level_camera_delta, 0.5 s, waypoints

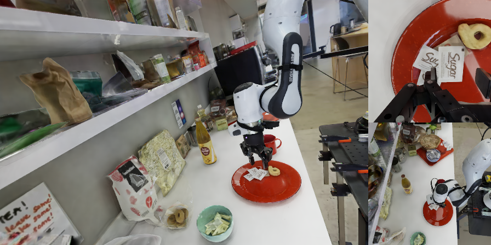R 176 475 661, -3 100 4, 60 5 -80, 54. Camera 537, -9 29 95, 95 31 0

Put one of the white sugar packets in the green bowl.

R501541499504499504499
